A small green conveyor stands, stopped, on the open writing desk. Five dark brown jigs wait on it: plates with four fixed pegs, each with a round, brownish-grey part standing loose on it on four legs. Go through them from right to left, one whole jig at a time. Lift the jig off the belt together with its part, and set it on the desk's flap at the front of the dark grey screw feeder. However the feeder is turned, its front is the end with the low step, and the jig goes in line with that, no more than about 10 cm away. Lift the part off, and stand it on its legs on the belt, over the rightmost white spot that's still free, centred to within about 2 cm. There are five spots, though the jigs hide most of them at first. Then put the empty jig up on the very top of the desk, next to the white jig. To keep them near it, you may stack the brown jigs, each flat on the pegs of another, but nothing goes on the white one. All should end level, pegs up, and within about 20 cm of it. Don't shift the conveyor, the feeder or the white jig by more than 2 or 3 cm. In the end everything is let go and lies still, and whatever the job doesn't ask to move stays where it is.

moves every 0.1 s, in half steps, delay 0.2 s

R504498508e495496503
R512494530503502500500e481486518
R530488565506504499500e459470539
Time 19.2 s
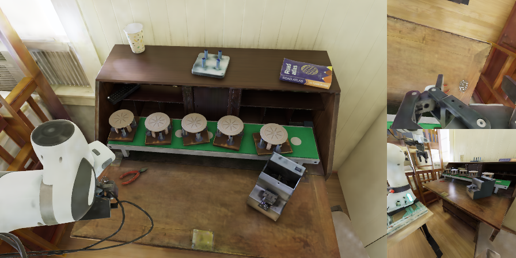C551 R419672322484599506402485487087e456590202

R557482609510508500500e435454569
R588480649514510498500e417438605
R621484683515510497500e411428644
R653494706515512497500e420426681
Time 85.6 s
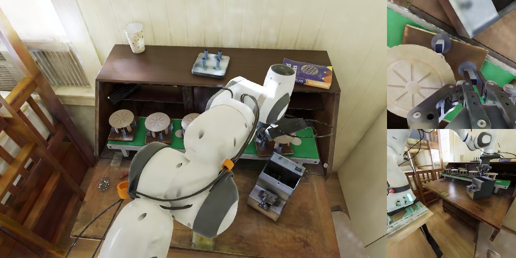C551 R557707395499600499406499466015e488610302

R502498497
R502498497
R502498497
R502498497
R502498497
R502498497501500498485
R502498497501500498485
R504498498501500498486
R500498500501500498486
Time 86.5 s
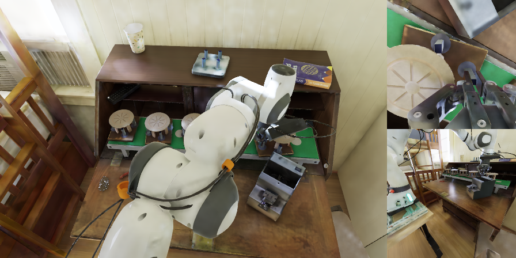C551 R557707395499600499406499466013e488610302

R498496503501502498486
R498496503
R498486506
R497474508
R497456510
R498438516
R496442515
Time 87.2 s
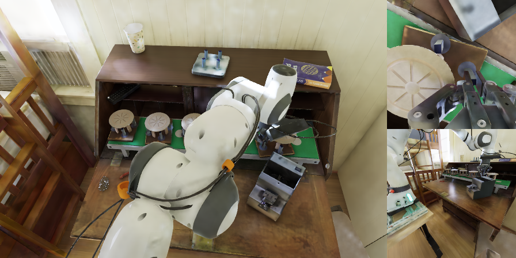C551 R558706394499600499406499466013e488610302

R493450512
R491462508
R489470507
R489472507
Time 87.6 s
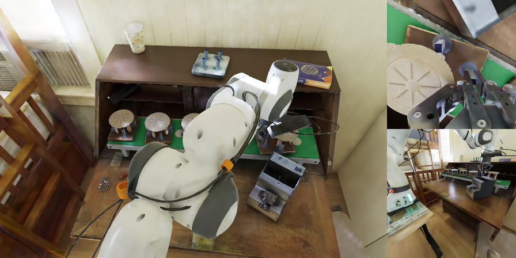C551 R559703395500600501406501466014e488609302

R489472507
R491474508
R491480508
R492488507
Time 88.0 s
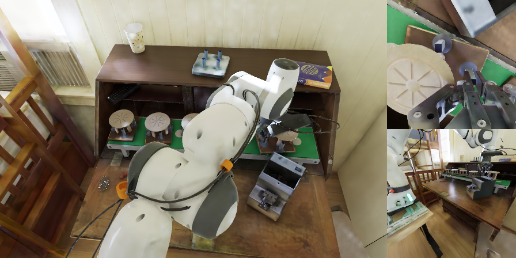C551 R559701395500600500406500466014e488609302

R495498503
hold
R501506498
R502506497
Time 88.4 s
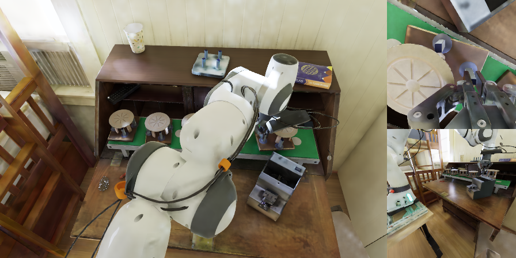C551 R557698396500600500406500467014e487609302

R504506498
R504506498
R504506498
R504506498
R504504498
R503504500
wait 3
